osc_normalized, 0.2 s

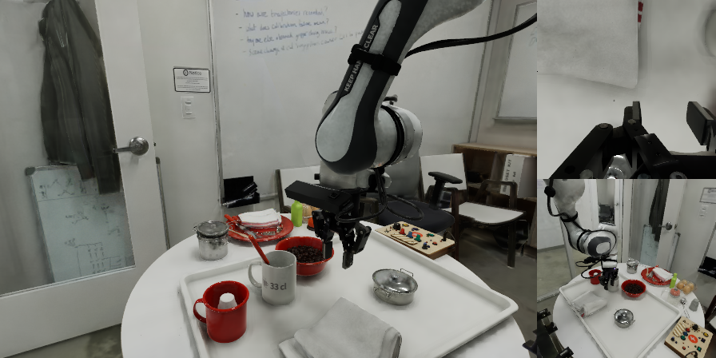R 534 97 130, -1 1 -100, 98 17 -1, 43. Camera 127 475 446, 86 -45 -25, -47 -88 -1

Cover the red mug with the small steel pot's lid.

[-0.042, -0.179, -0.003, 0.000, 0.000, 0.000, -0.02]
